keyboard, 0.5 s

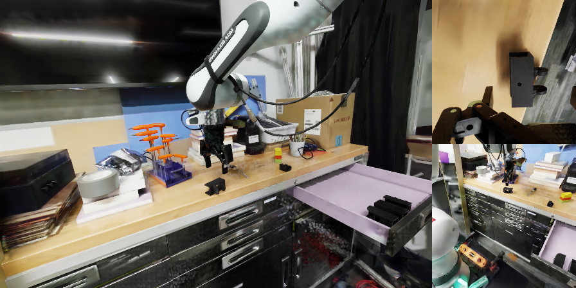R -15 236 586, 0 100 0, 65 0 -76, 84. Camera 657, -2 23 97, 100 7 0

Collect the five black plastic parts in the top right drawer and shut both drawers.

-
